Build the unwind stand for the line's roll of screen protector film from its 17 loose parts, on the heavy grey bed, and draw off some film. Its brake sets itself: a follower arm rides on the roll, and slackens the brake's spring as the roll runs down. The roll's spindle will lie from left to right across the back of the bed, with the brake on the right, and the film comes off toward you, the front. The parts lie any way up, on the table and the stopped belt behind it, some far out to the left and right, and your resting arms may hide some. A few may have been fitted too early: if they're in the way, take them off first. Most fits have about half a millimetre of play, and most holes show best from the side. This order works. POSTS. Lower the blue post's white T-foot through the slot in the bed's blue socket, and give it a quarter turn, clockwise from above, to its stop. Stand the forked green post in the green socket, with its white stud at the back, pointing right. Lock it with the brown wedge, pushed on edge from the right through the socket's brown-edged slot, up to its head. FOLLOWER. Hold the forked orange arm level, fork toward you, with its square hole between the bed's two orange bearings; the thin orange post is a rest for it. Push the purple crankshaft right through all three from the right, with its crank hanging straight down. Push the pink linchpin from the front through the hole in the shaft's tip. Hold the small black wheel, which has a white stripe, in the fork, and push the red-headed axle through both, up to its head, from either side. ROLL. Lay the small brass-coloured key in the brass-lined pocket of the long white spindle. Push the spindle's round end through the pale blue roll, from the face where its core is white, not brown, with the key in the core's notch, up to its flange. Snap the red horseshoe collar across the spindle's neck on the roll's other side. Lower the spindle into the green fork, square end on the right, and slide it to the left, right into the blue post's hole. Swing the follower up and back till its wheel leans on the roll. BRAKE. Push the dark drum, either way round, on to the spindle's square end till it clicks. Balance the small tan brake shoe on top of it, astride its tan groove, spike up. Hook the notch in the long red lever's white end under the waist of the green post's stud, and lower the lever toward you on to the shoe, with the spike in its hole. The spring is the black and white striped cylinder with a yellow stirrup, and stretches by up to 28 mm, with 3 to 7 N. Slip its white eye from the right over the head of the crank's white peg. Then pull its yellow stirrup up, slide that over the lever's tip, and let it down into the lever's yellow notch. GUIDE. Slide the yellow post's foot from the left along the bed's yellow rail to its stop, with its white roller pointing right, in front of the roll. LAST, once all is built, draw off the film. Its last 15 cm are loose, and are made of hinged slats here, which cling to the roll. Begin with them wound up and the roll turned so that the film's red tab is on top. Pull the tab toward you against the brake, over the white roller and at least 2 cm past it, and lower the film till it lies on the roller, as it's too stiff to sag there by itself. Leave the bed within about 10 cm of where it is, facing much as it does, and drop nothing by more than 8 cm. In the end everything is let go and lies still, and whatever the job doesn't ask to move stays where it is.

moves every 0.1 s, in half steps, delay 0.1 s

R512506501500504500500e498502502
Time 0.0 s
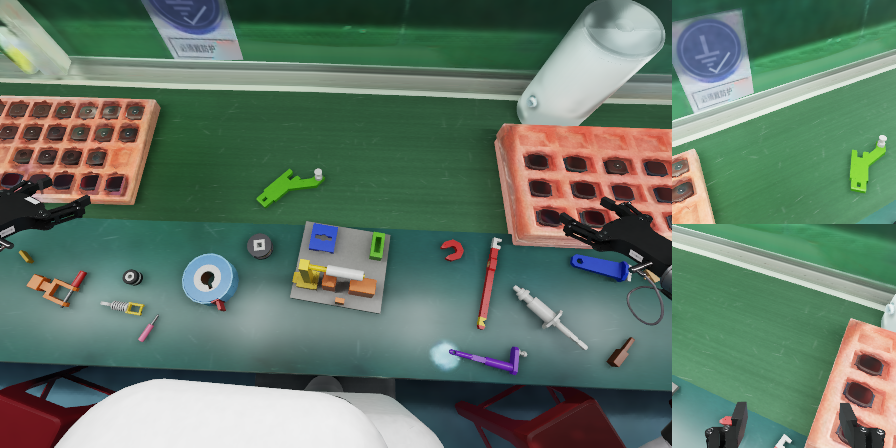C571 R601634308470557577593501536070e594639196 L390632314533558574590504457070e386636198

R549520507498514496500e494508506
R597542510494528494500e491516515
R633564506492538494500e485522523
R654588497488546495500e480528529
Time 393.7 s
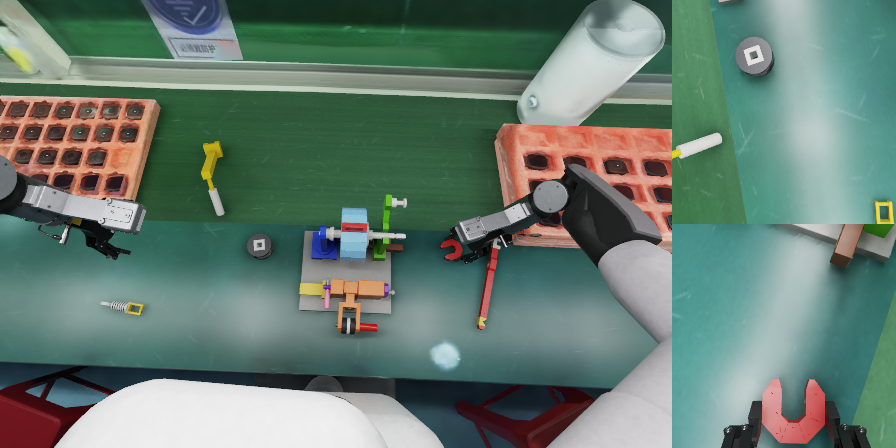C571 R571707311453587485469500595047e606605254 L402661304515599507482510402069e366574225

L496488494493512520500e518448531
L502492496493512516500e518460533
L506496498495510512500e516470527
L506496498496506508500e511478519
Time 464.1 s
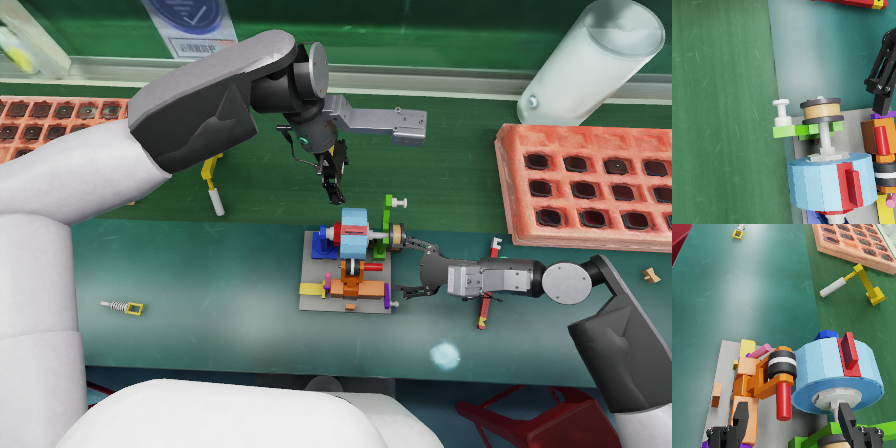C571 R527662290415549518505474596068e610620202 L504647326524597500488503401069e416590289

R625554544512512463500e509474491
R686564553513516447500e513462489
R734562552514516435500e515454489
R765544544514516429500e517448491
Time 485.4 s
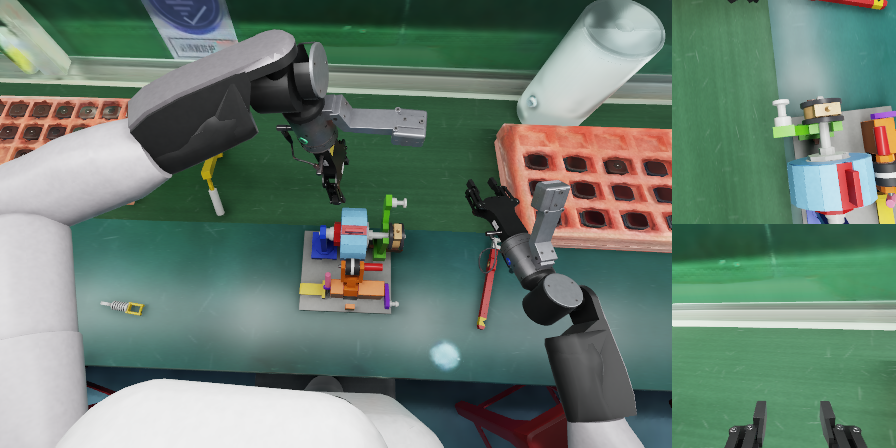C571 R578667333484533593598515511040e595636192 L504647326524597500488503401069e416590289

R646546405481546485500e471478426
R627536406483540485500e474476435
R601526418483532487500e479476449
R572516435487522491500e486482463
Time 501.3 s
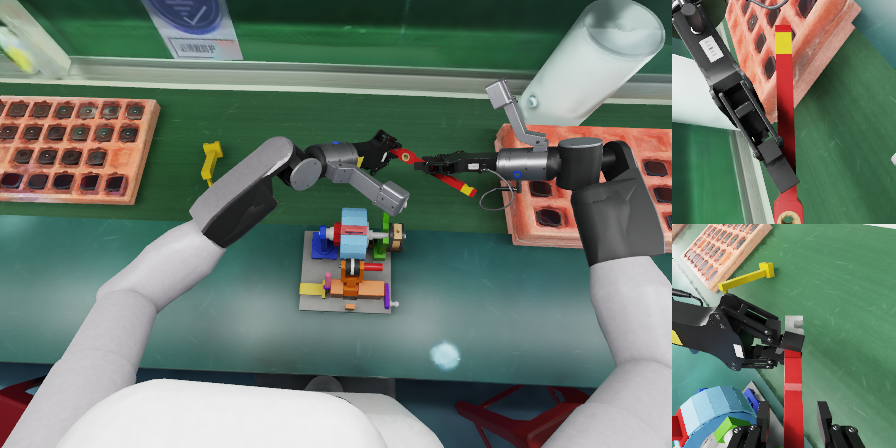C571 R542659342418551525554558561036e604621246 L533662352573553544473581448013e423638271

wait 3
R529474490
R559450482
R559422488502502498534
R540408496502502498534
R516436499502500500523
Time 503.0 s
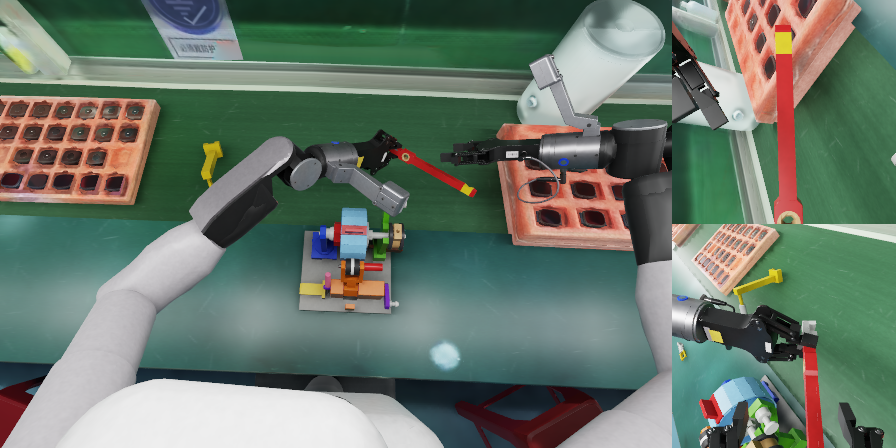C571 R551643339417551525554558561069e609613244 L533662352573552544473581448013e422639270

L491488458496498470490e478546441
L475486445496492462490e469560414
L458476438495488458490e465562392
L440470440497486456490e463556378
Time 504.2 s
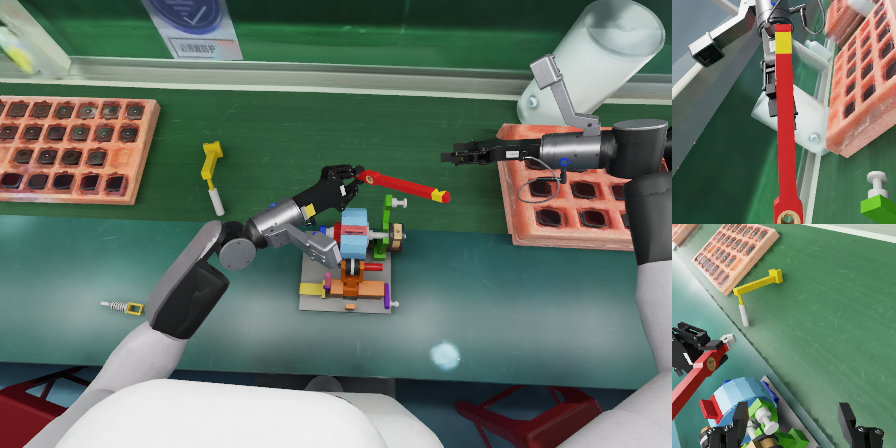C571 R552643339417551525554558561069e609613243 L514648331581511557525583449013e411655230

hold
L487492511501494490490e507506488
L454478531502480470490e526514458
L419480545499468454490e538520436
L420496535498470462490e535514442
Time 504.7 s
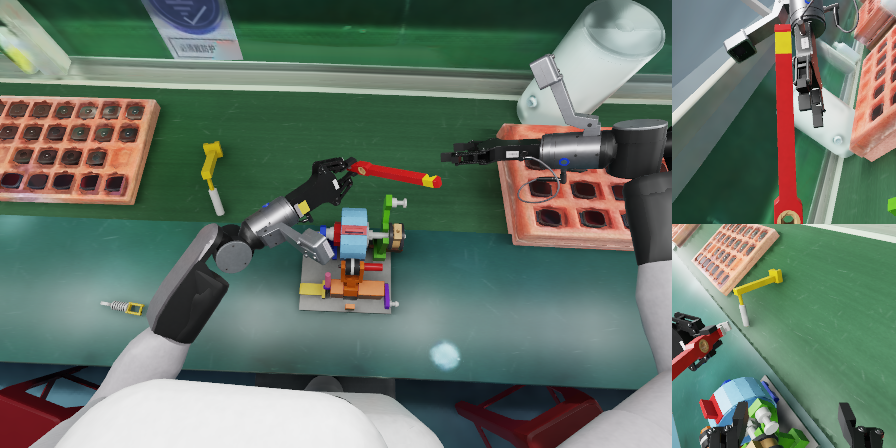C571 R552643339417551525554558561069e609613243 L508644335577498564540579454013e413657227

L457508517497484484490e516506471
L490504503
hold
hold
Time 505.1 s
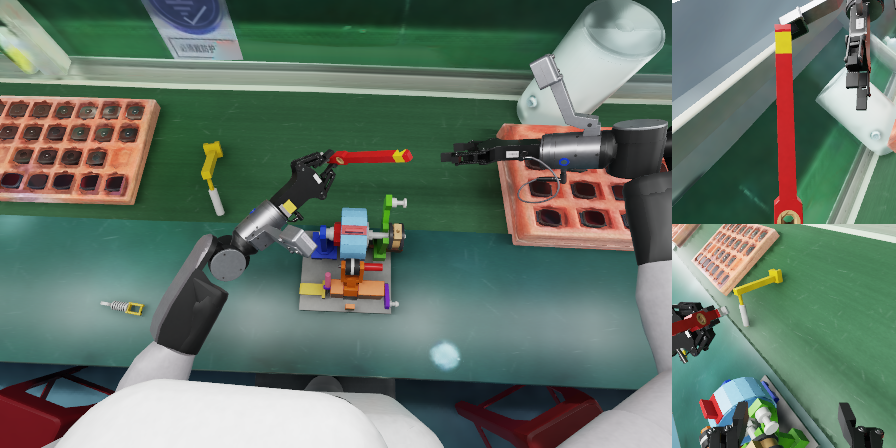C571 R552643339417551525554558561069e609613244 L501644339569490571553573458013e417658220

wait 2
R490504501502498502500e498506500
R462512498510492503500e490522501
R423522493518486507500e480544501
R389526485527482514500e470566496
R368522476535480522500e459584486
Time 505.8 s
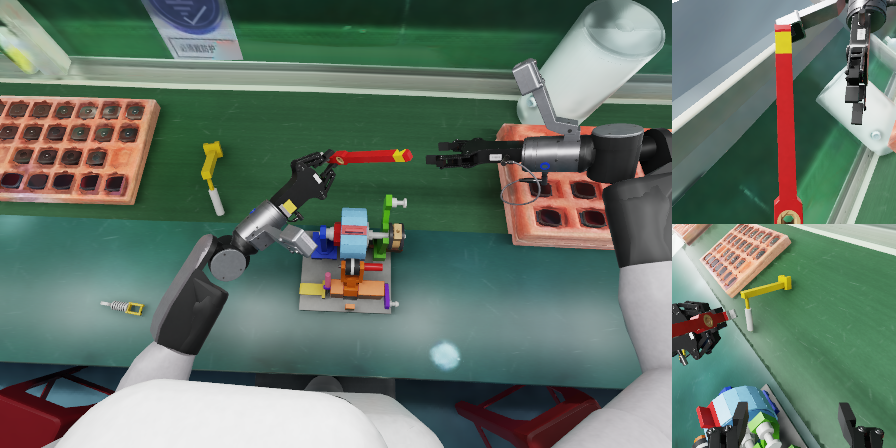C571 R542645339414545525548552570069e606619243 L501644339569490572554573458013e417658220

R364510468542484528500e450596473
R371492462546492535500e441602454
R395474458546502539500e436600434
R429462458545514541500e431594418
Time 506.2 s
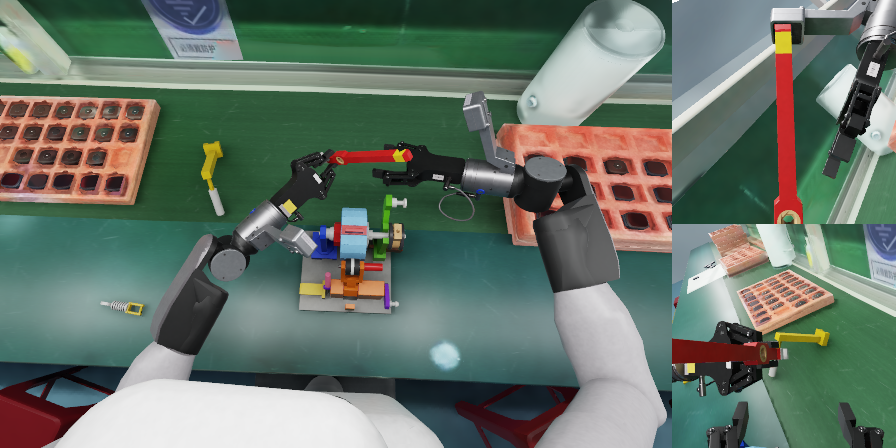C571 R517644335406519529533534588069e596636237 L501644339569490572554573458013e417658220

R466452462542524539500e428582406
R500454466536530536500e430566400
R524458468532532530500e434548404
R538468472525532522500e443532413
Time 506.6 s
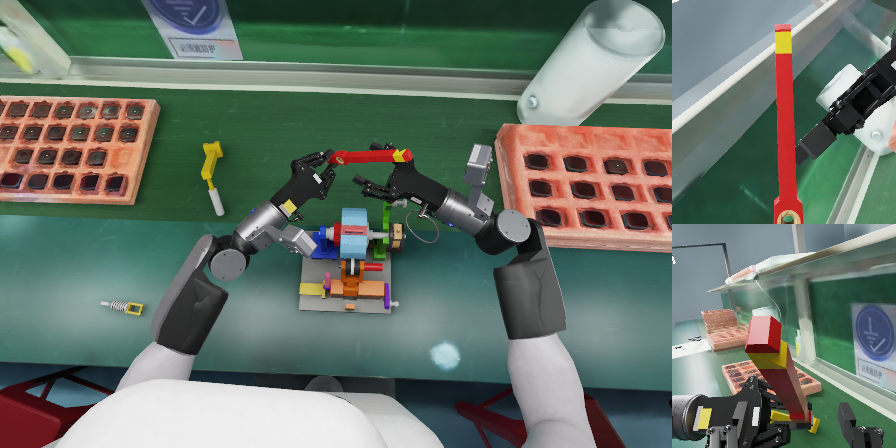C571 R512633329412484544542515589069e583651221 L501644339569490572554573458013e417658220

R539478478517528515500e456520431
R527490484509518509500e473510456
R511498491502506504500e489504481
R504502498
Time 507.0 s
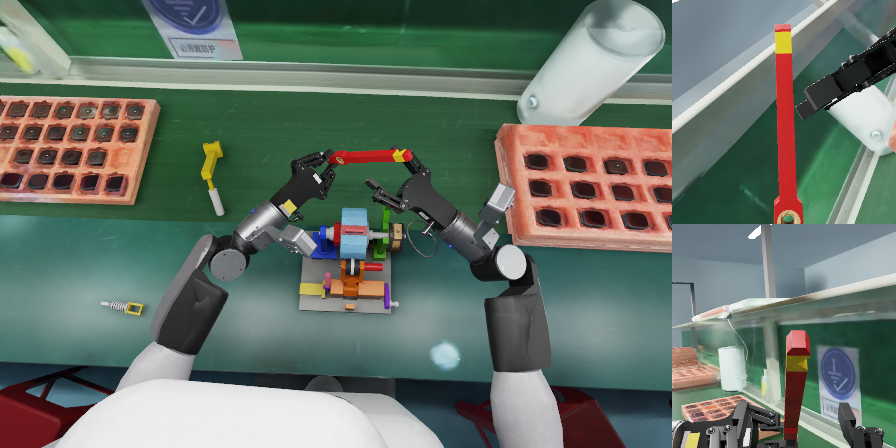C571 R518629325422470555555510583069e576655209 L501644339569490572554573458013e417658220

hold
hold
hold
R487508511e486506507
R460520527e463516524
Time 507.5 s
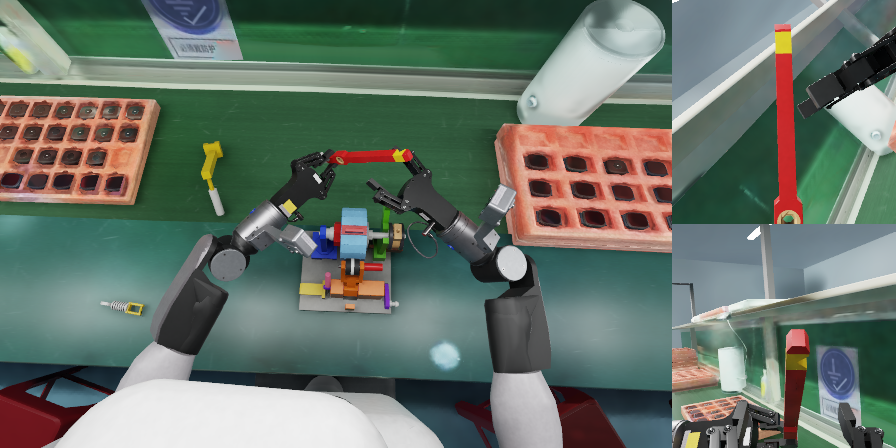C571 R518629325422470555555509583069e575655209 L501644339569490572554573458013e417658220

R448520531e458518529
R469506518e475510518
R490498507
hold
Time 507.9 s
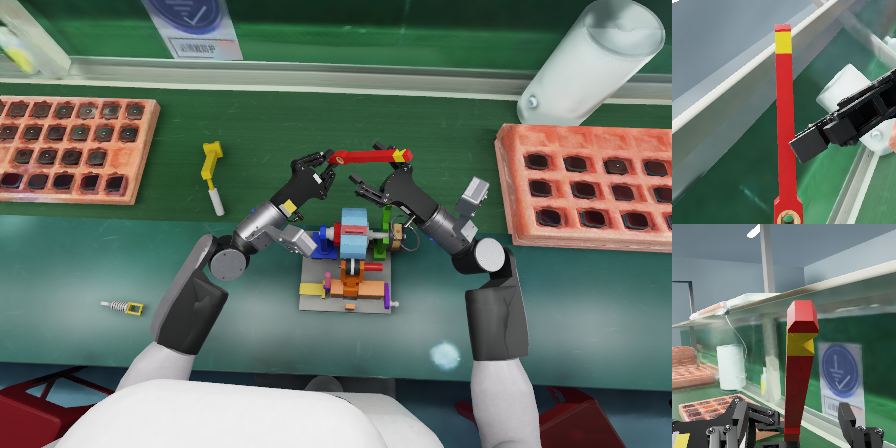C571 R511633330422470555555510583069e569658213 L501644339569490572554573458013e417658220

hold
hold
R498498502500502500465
R494498502500502500465
R492496502500500500475
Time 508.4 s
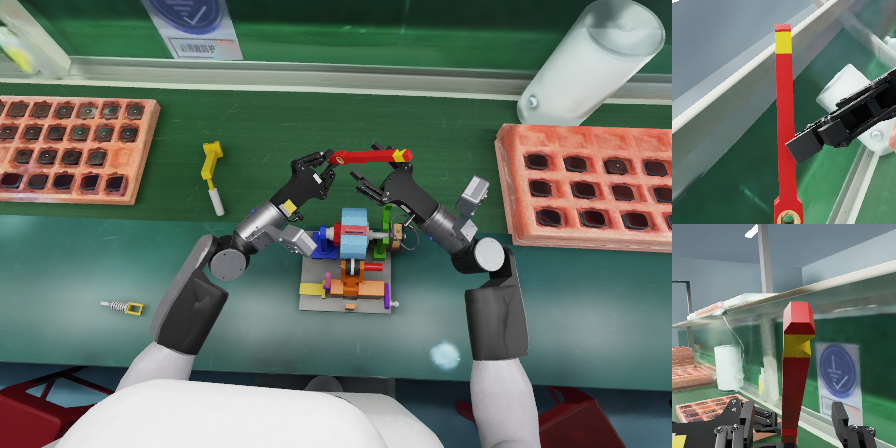C571 R511632330422470556555510583050e569658213 L501644339569490572554573458013e417658220

R492496504500500500493
R492496504
R492498504
R492498504500500500488
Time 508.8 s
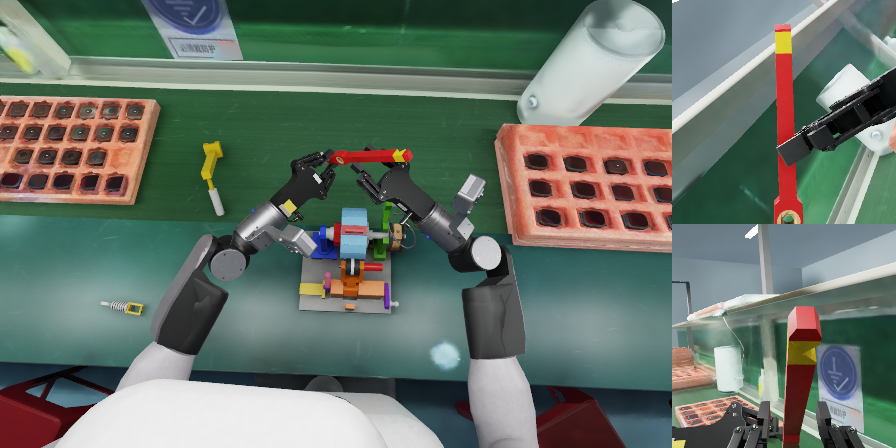C571 R509632331422470555555510583035e568658214 L501644339569490572554573458013e417658220

R492498506500500500488
R492498506500500500492
R496498504
hold
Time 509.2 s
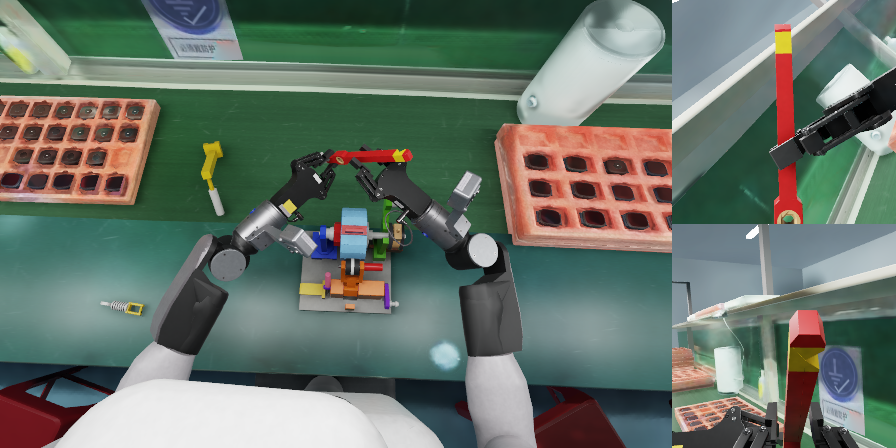C571 R508631332422470555555509583023e568658215 L501644339569490572554573458013e417658220

hold
hold
R500500500498500500476
R500500500498500500476
R500500500500500500487
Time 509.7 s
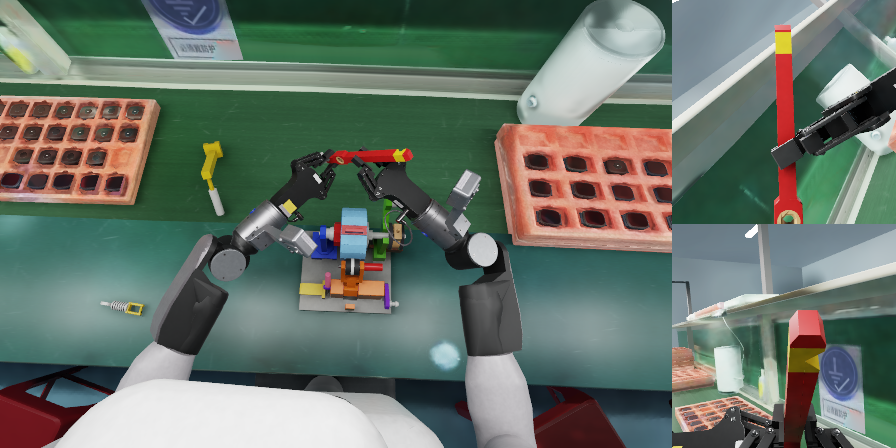C571 R508631332422470556555510583014e568658215 L501644339569490572554573458013e417658220

R500500500500500500487
R500500500500500500487
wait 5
L500500500500500500524
L500500500500500500524
L500502500500500500520
L500502500500500500505
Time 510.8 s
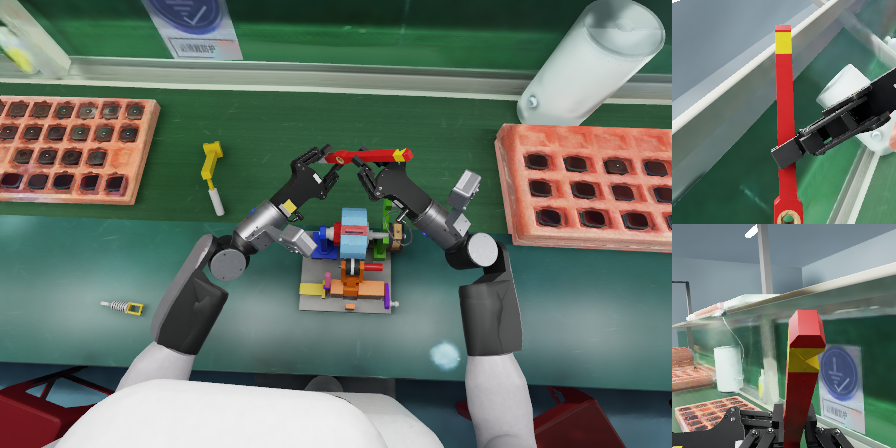C571 R508631332422470556555510583014e568658215 L500644339569490572554573458033e417658220

hold
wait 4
L492498493
L483496483
L479496479
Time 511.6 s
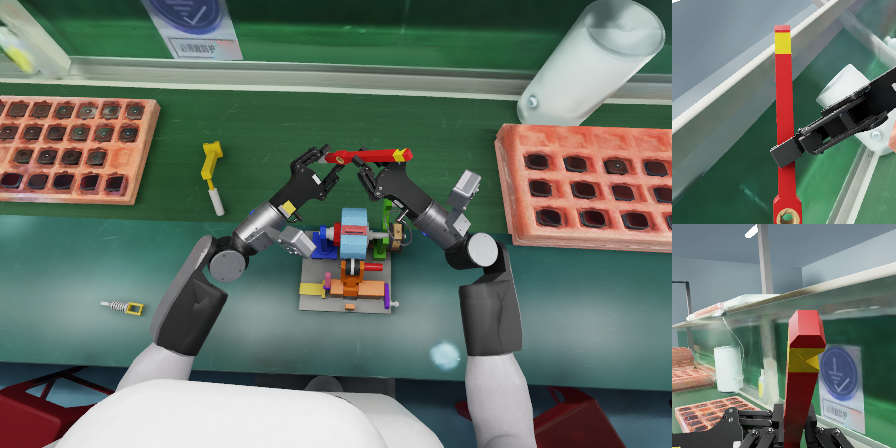C571 R508631332422470556555510583014e568658215 L500644338569490572554573458036e416658219

L479498479
L481498481
L483496483
L485496487
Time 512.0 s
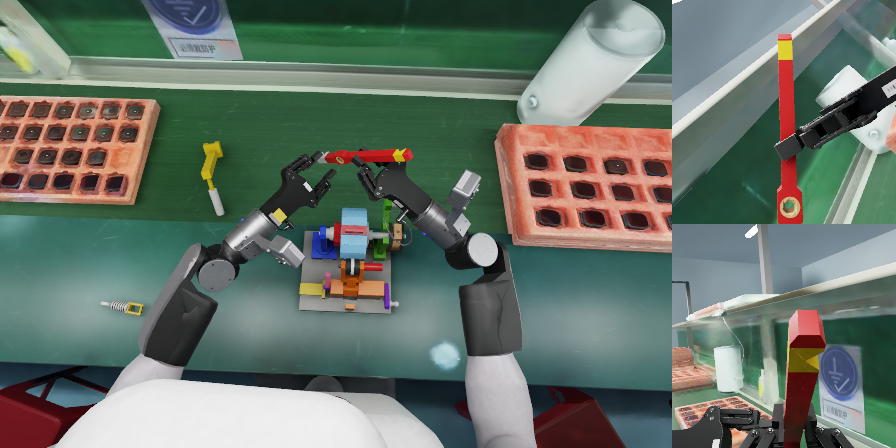C571 R508631332422470556555510583014e568658215 L496644334569490572554573458036e413657215

L483464483500500500534
L479434479500500500534
L485446487502500500523
L494480494502500500506
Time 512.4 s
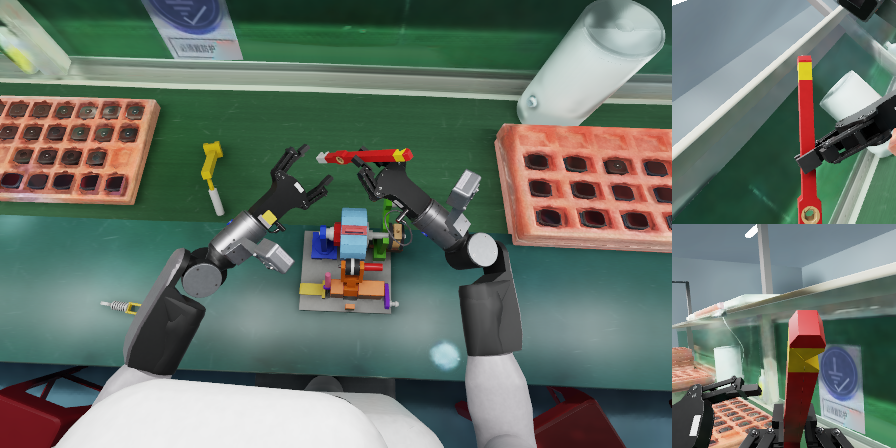C571 R508631332422470556555510583014e568658215 L493636331569490572554573458067e410656213

hold
hold
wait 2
L502502500489502511500
L506506500477504521500
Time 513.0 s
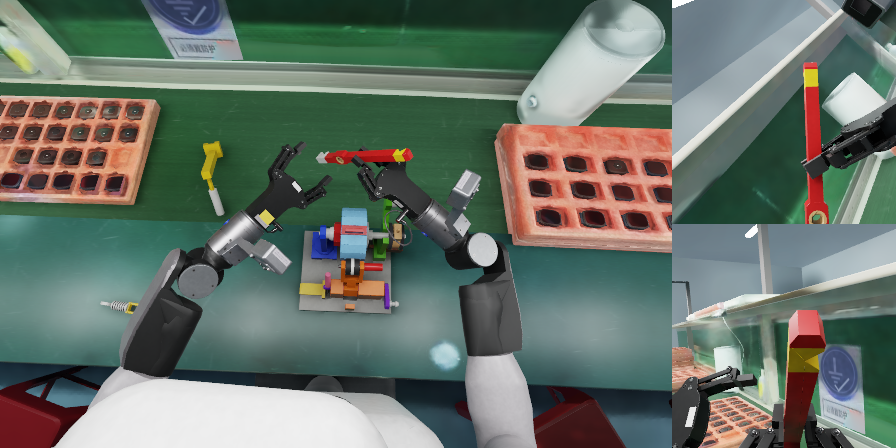C571 R508631332422470556555510583014e568658215 L493636330570493572553573456069e409655213

L506496498476506526500
L508494498478506525500
L508492500477506523500
L510494499475506524500
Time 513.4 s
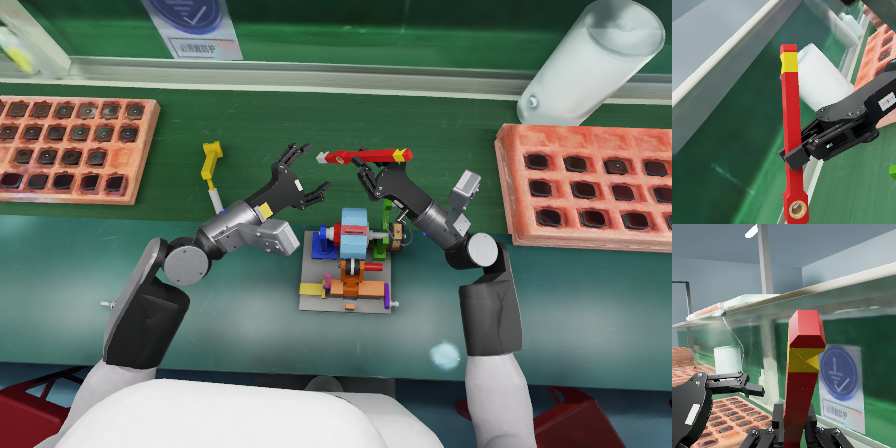C571 R508631332422470556555510583014e568658215 L494638330571519568538571440069e405654220

L510494499478506525500
L510492499478506525500
L510494499478506525500
L510492501478506525500
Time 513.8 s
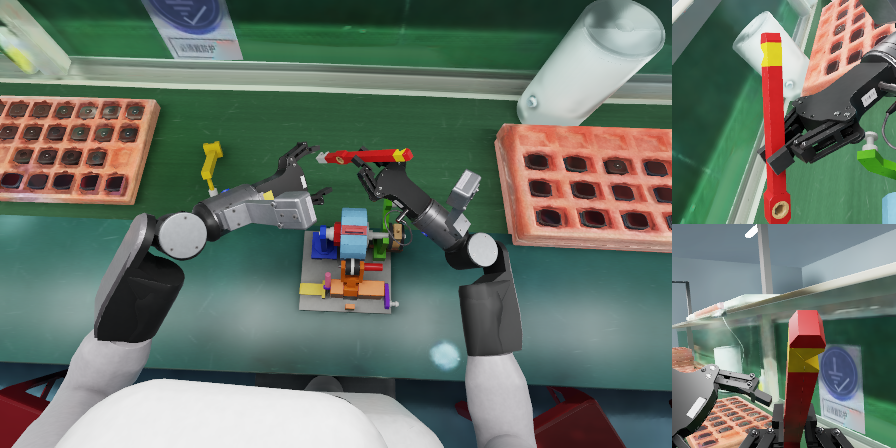C571 R508631332422470556555510583014e568658215 L495640328568544558523563426069e404651236

L508496504478506525500
L506496506478504525500
L506498504478504525500
L508498504478506525500e484410599
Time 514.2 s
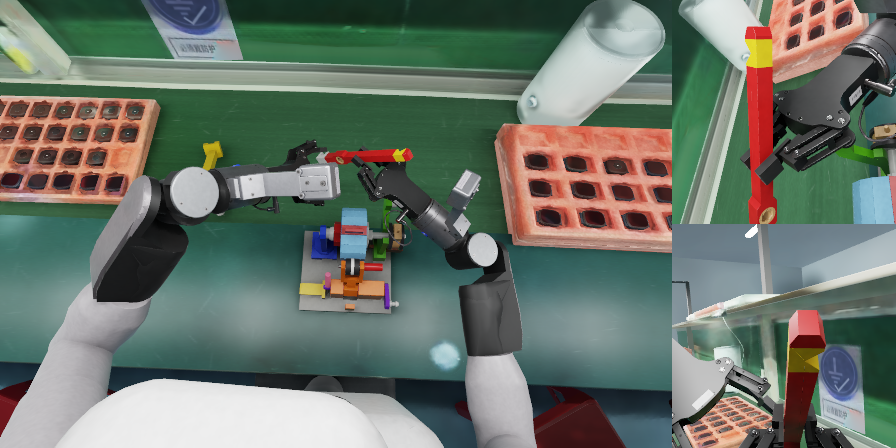C571 R508631332422470556555510583014e568658215 L497641327560566545510550414070e403642255

L504496506487504515500e478426565
L497496510487502519500
L502506502477504523500
L504496506489502515500
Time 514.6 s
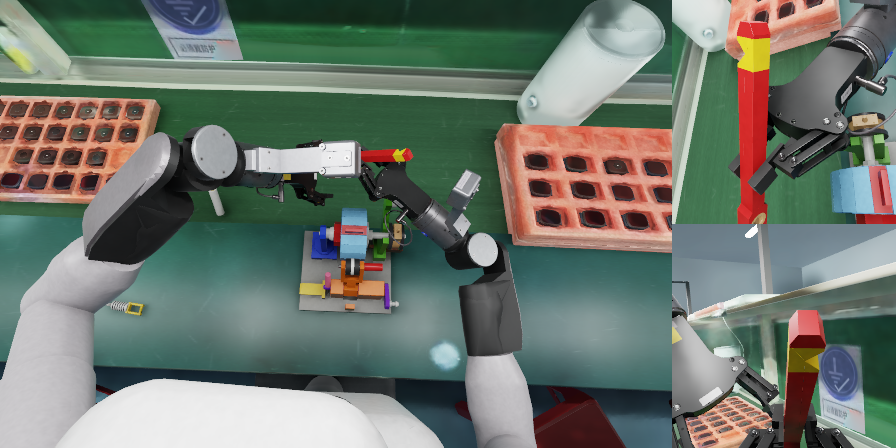C571 R508631332422470556555510583014e568658215 L498642327552579532500537407070e402628269

L502496506489502517500
L506504498477504521500e505394556
L500496508487502517500
R498498496 L500500508487502519500
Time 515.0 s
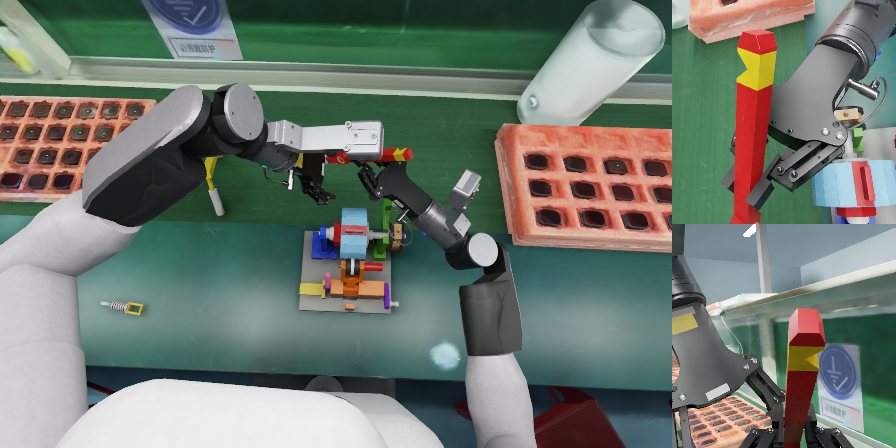C571 R508632332422471556556510582014e568658215 L499642326543588521494525403070e403612279

L504506500477504523500
L504500502485504517500
R500496498 L504502500487504517500
R500496500 L506506496479506521500e544400525
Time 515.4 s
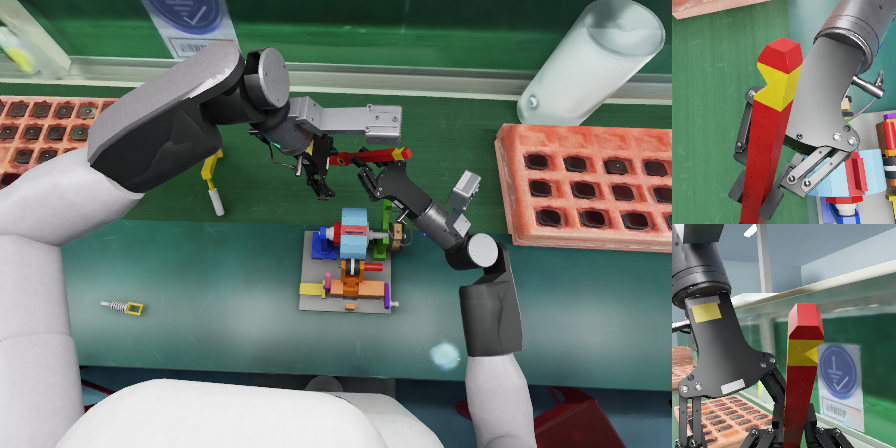C571 R508632332422471556556510582014e568658215 L499642327532594509490513401070e407597285

R500496500 L504506498485504517500
L498500504497502510500
hold
hold
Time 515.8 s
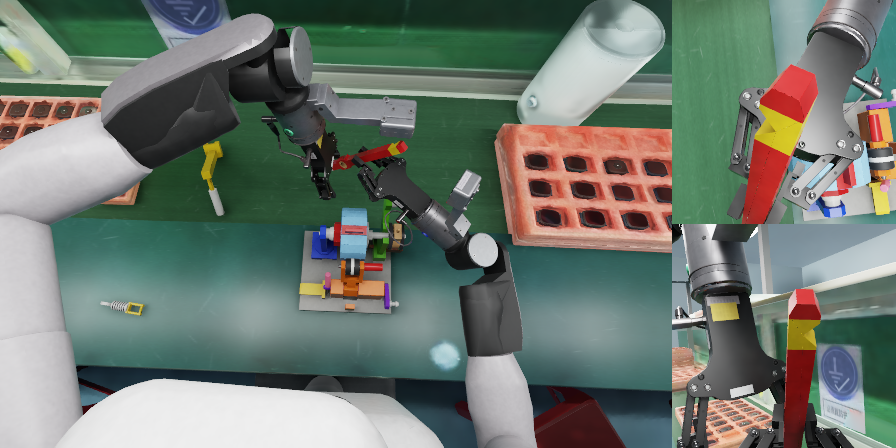C571 R508631332422470556555510583014e568658215 L500643326524597501488504401071e412586288

hold
hold
R514500493504502494490e510496493
R544498471515504475490e534486474
R576498439529504450490e565470448
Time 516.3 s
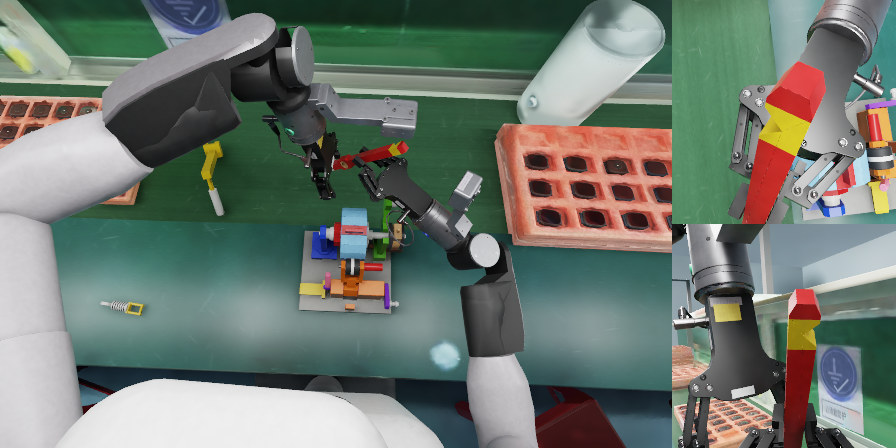C571 R509631330421472555556505583014e570657213 L500643326524597500487503401071e413586288

R591502412538502428490e588450431
R578508395543496409490e600432426
R555516388540486401490e598418432
R534522394532478406490e587416449
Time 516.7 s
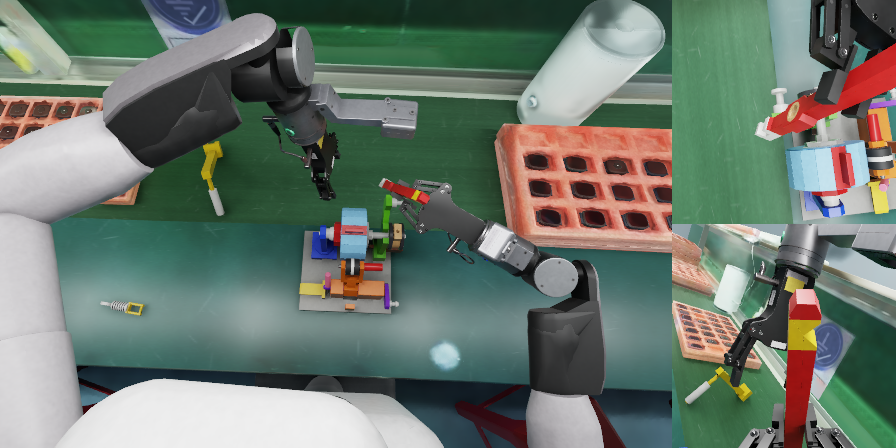C571 R524631313413502549543454578014e585648202 L500643326524597500487503401071e413586288

R521524415525478422490e568426464
R513520445515484451490e543448479
R507512476505492480490e519476491
R504506494
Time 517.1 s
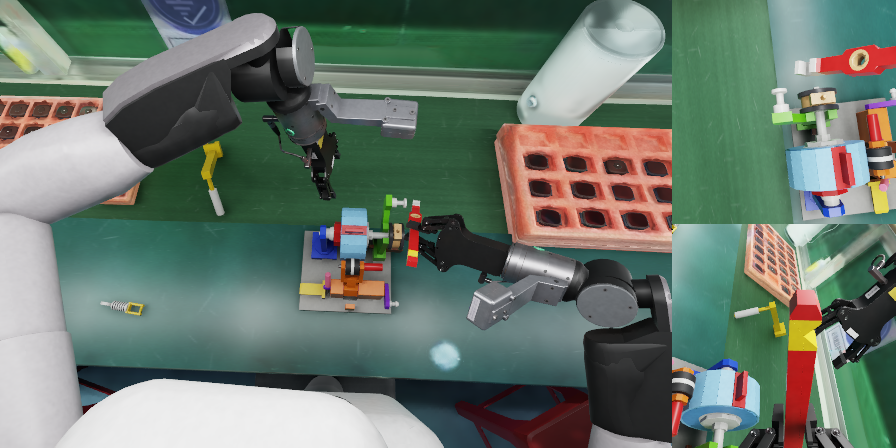C571 R528634298415534541507430571014e597636196 L500643326524597500487503401071e413586288

hold
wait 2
R502528502e494504494
R502574502e481512483
R498588498e477514479
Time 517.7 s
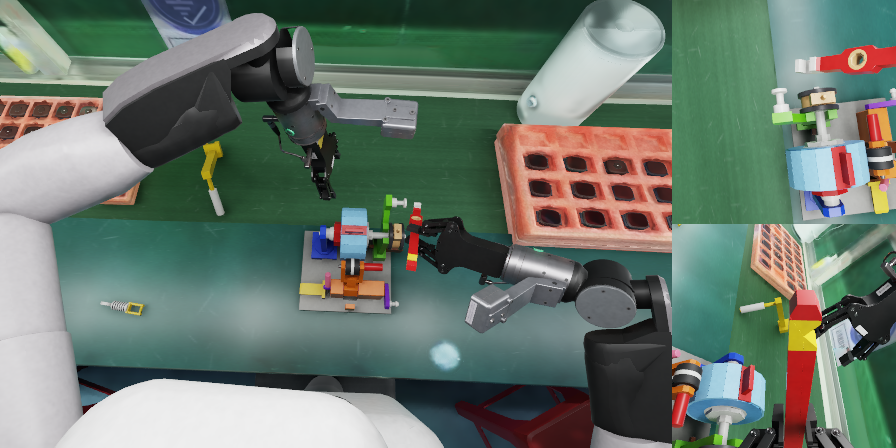C571 R529638298416535541505429571014e597636195 L500643326524597500487503401071e413586288

R496552496e487508487
R498514498
hold
hold
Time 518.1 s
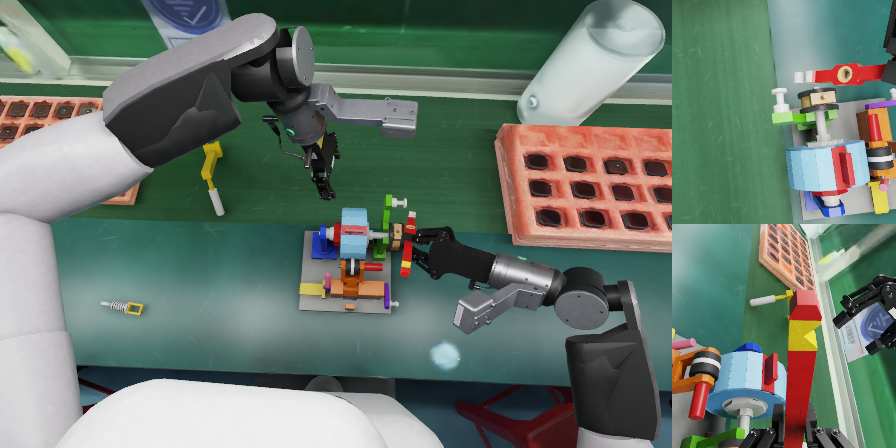C571 R529647298416535541505430571014e595637193 L500643326524597500487503401071e413586288

hold
R498500498498492506490
R496500496499482512490
R498502500501480514490e536476538
R498502502501480514490e541470542
R500506500500488506490
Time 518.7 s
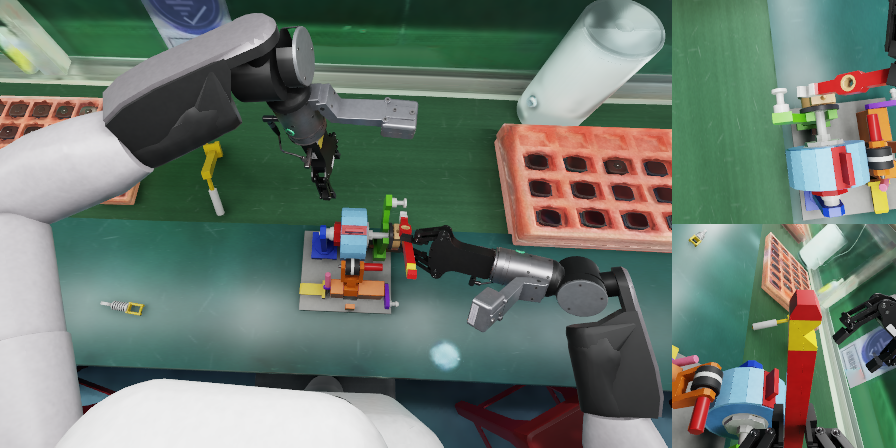C571 R527646297409526531504431572014e599635197 L500643326524597500487503401071e413586288

R502504504
hold
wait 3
R500502502
R500504504
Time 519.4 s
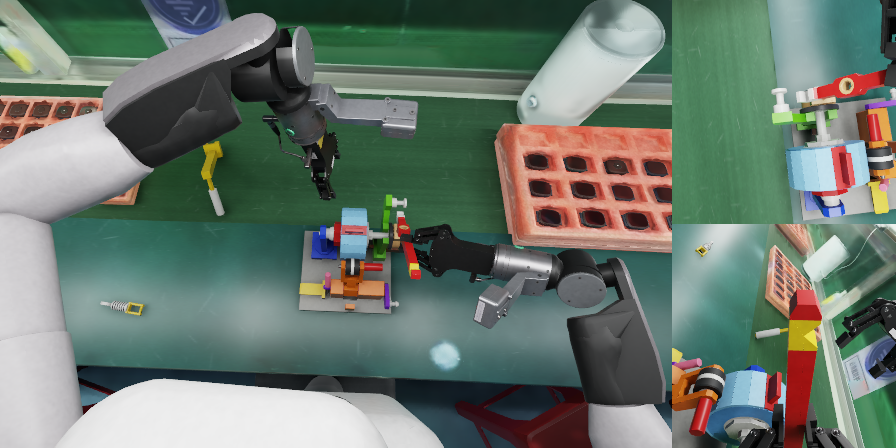C571 R528647297407525527503431572014e601633200 L500643326524597500487503401071e413586288

R500506506e515486509
R500506506e517482509
R500508502
R500508504
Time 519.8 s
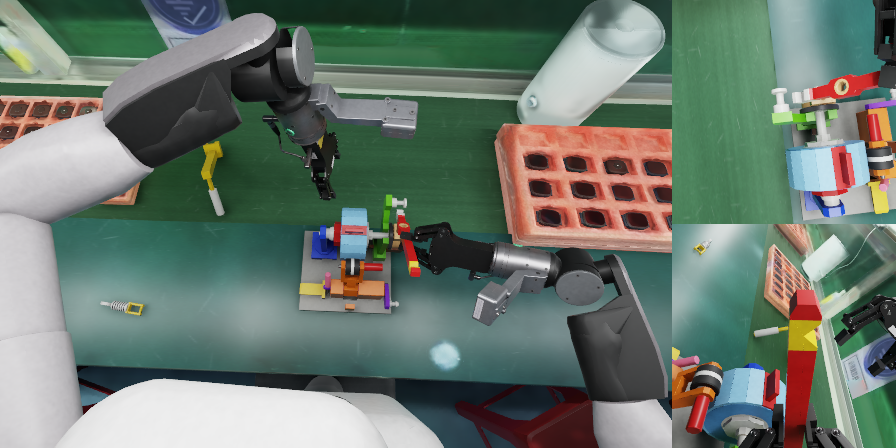C571 R528648298407525528503430572014e603631202 L500643326524597500487503401071e413586288

R500506506
R500506506
R500506506
R500504506e508492507
